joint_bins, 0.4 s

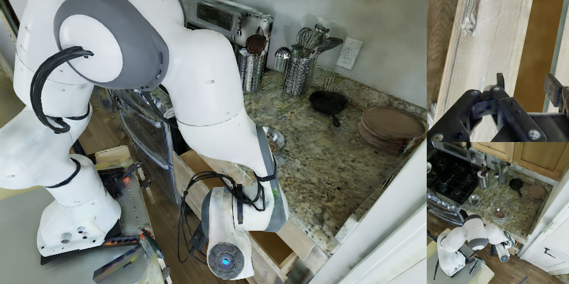R joints -31 34 -6 -136 84 138 -56, 391 -180 -143, 40 47 -79, 73 35 58, 50. Camera 160 -483 586, 31 66 -68, 91 -42 0

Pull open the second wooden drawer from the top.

131 130 129 129 135 133 127 181
